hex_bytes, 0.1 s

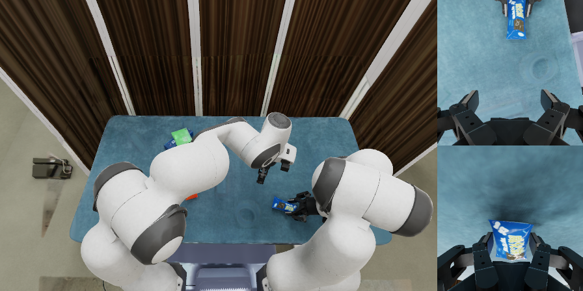R 329 1100 386, -60 77 22, -34 0 -94, 50. L 181 900 461, 0 100 0, -32 0 -95, 85. Camera 1133, 1 84 55, 100 -1 0

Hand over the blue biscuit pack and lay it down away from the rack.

800800800800800800678800800800800800800016
